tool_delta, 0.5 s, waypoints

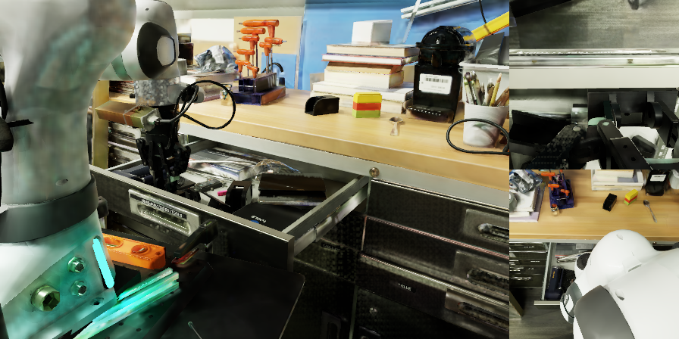R -184 316 753, 0 100 -2, -80 1 60, 39. Camera 584, 0 35 94, 100 0 0

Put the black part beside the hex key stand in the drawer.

R503506519498497499461
